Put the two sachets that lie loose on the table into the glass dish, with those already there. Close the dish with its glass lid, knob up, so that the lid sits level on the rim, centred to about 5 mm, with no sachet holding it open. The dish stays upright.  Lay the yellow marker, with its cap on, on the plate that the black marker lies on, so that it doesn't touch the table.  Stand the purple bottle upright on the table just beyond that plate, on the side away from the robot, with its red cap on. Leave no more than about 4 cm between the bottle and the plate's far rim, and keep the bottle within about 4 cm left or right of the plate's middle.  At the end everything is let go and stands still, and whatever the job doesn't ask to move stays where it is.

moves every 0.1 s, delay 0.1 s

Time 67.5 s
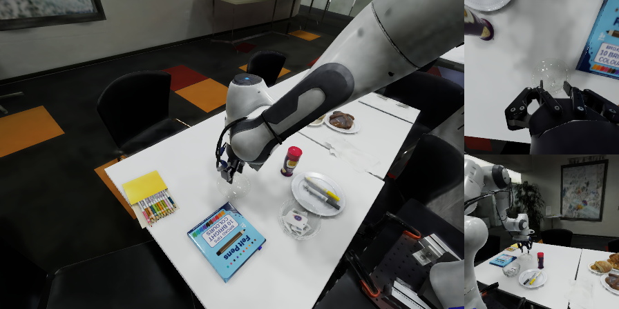C545 R512641358500600500441500419051e585501305

R499499500501500500460
R499499500501500500464
R500499500501500500473
R500500500501500500483
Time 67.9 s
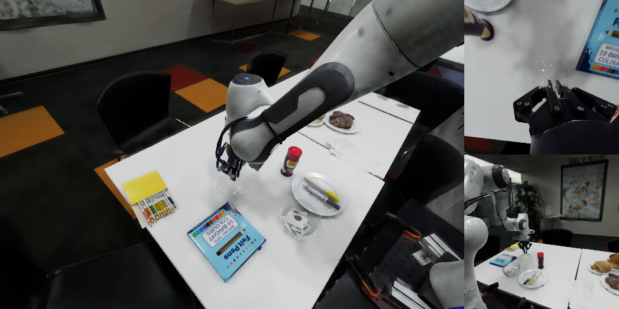C545 R512641358500600500441500419016e585501305

R501502500501501500486
R500501501501501500486
R501501501501501500486
hold
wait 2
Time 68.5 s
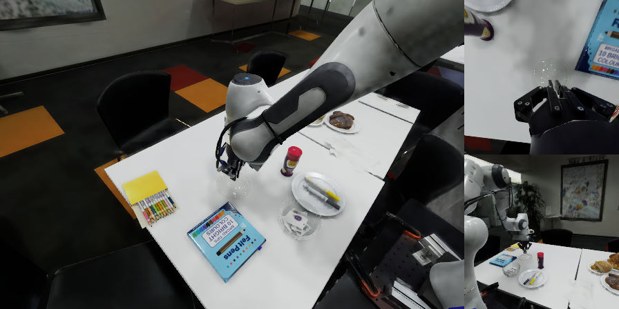C545 R512641357500600500441500419014e585501304

hold
hold
hold
hold
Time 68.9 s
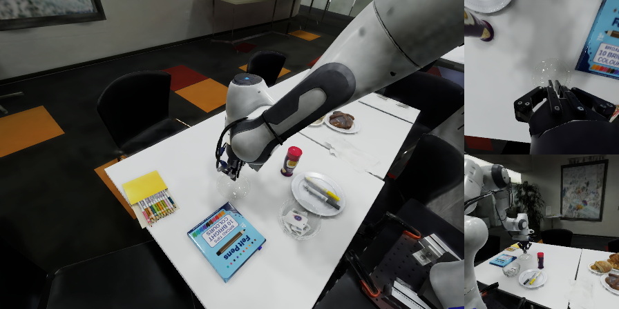C545 R512641358500600500440500420014e585501304

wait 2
R501491500
R502481499
R509465494
R515451487
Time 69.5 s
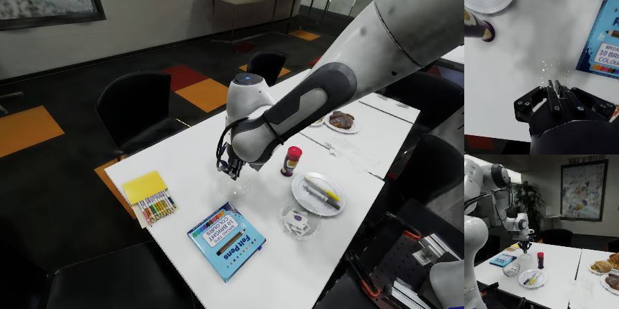C545 R512640358500600501440501420014e586499304

R532445474
R547445462
R562454451
R570463445
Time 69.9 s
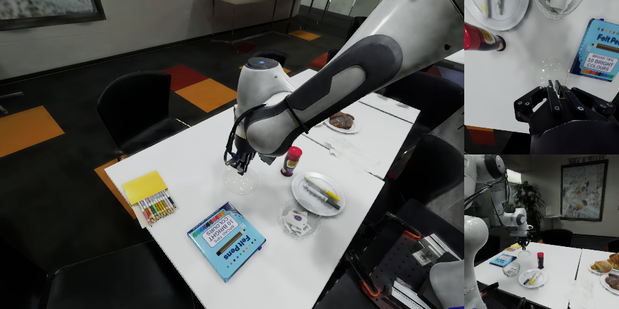C545 R519628353500600502440501420014e594490299

R572470444
R572474444
R570478446
R568481447
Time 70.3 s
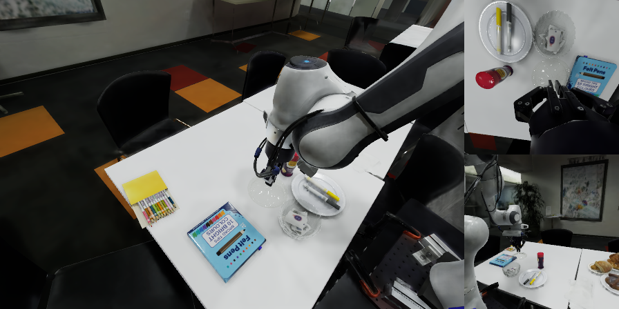C545 R542622336502600500440501420014e610477290

R559489454
R550496460
R533504474
R519509485
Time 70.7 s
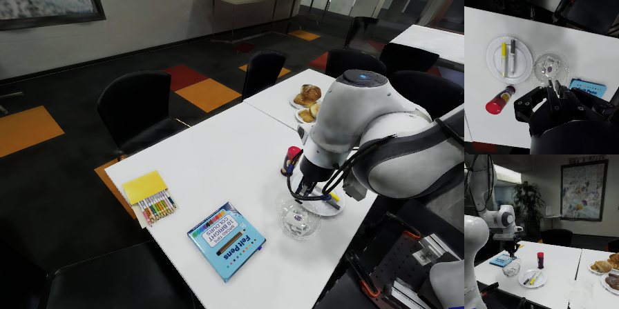C545 R559623323501600500440501420014e622471285

R506508495
R498505500
R493503503
R492503504
